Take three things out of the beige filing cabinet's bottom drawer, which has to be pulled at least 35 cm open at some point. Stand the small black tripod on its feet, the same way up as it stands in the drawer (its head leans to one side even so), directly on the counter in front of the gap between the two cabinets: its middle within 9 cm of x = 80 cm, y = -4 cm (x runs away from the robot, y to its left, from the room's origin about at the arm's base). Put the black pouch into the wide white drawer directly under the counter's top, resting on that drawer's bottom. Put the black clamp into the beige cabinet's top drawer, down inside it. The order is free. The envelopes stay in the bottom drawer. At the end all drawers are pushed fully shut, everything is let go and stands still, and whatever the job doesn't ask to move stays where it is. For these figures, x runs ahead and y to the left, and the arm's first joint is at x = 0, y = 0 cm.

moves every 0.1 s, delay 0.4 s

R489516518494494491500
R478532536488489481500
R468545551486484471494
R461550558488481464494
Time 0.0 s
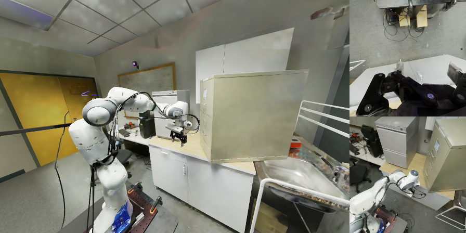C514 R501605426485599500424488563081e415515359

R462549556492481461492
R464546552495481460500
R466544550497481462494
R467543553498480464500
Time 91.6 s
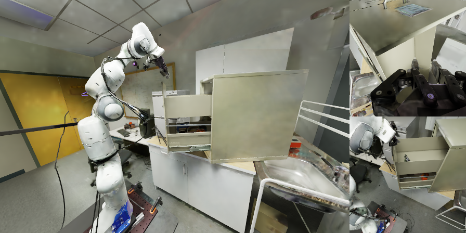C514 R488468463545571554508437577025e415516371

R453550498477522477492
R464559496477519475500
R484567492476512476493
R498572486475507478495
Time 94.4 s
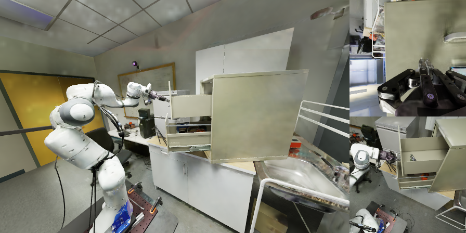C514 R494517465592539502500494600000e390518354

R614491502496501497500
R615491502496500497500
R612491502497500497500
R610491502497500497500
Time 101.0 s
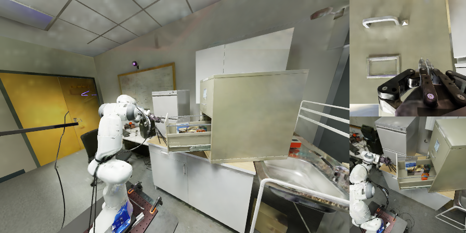C514 R468580513591542497507492599000e414524398

R515491499501497496500
R517492500500497496500
R520492501500497496500
R534492501500497496500
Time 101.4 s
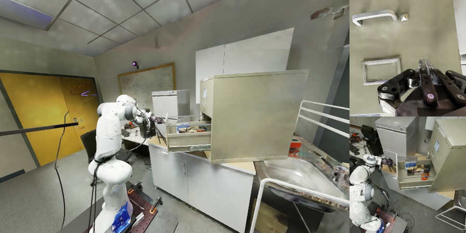C514 R474581511593537500504488599000e415523395

R547492501500497496500
R570492501500498496500
R590492501499498495500
R607492502498498495500
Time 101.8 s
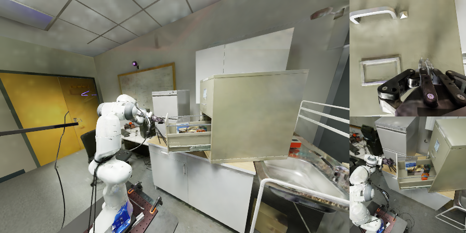C514 R476581511593537501504487599000e415522394

R616491502498498495500
R620491502497499495500
R620491503497500495500
R619491503496501495500
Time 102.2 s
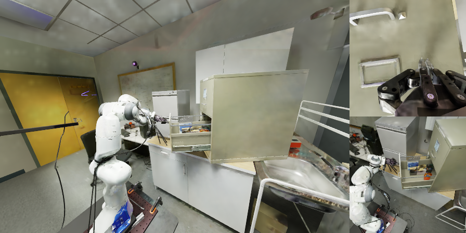C514 R487581512592538503503485599000e418523394

R617491503496501495500
R616491503496501495500
R616491503496501494500
R613491503496501494500
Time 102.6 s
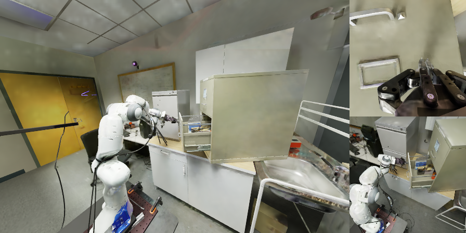C514 R514581512592538505501484599001e425525396

R611491503496501494500
R597491503496500494500
R583491503496500494500
R565491502497500495500
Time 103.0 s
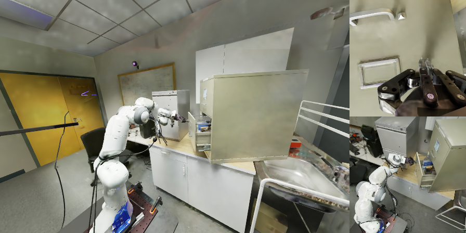C514 R541581513592539505501484599001e436531401

R550491503497500495500
R540491503497500496500
R535491503497500496500
R532491503497500497500
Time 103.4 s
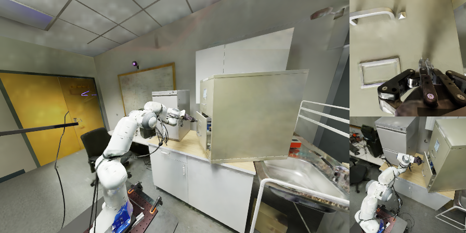C514 R564581513593537504501485599001e446540406

R532492503497499497500
R527492503497499496500
R522492503497499496500
R515492501497499496500
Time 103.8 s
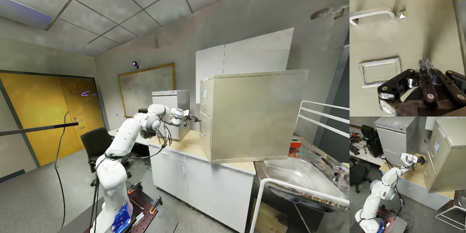C514 R572581513593537504502485599001e450546409

R508492501497499496500
R508492501497499495500
R508492500497499495500
R508492500497499495500
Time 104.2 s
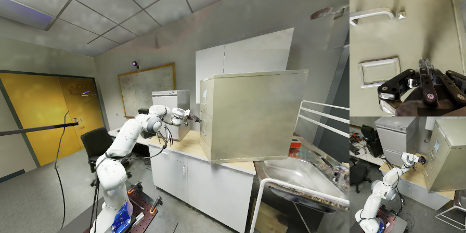C514 R574581514593538503503485599000e451547410

R508492501497499495500
R508492500497499495500
R508492500497499495500
R508492500497499495500
R508492500497499495500
R508492500497499495500
R508492501497499495500
R508492500497499495500
R508492500497499495500
R508492501497499495500
R491492500496499496500
R474492500496499496500
R449492498492494496514
R426492495488490497506
R410492490482483497511
R402492484477478498500
R400494479472471499514
R400497475469466501508
R401500476467462503514
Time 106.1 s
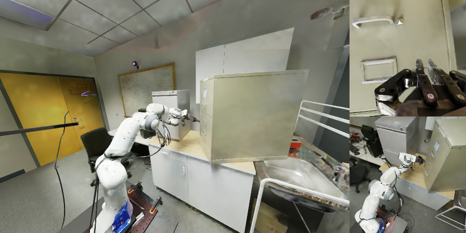C514 R564581516592537507497490599009e447542407

R402504477466460506508
R403507483467459506514
R404508489469458506508
R407512498471457506514
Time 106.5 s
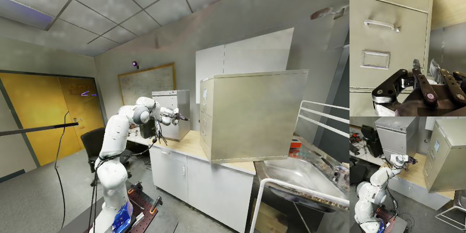C514 R537579517588542523470512595023e435528396

R409515505473457505508
R413518515474456505514
R415520523474455506507
R420522532474455507514
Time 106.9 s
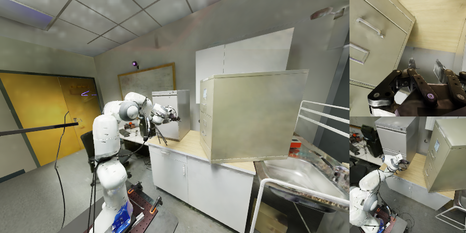C514 R510581516570559540434532568039e424520384

R424523538473455508508
R429524549474455509514
R434526559476456511507
R439528566480458513513
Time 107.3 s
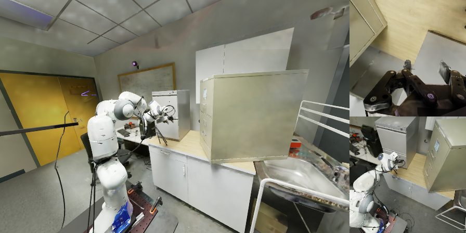C514 R484586521545576547411536527054e419519382

R443530571483460514507
R446531574488463513506
R447531576492466512500
R463523559496476509500e511561567
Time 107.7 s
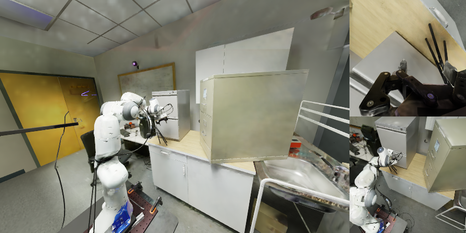C514 R461593531518590539406527479070e423523391

R480514540498485506500e503544546
R494505522500492502500
R500498511500495500500
R500495505500496499500
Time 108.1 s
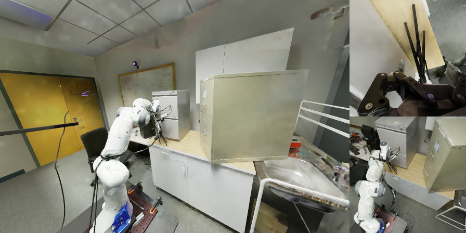C514 R444602548494596529417511446076e431535410

R499496503499497498500
R498499503499498498500
R498501503
R500503502
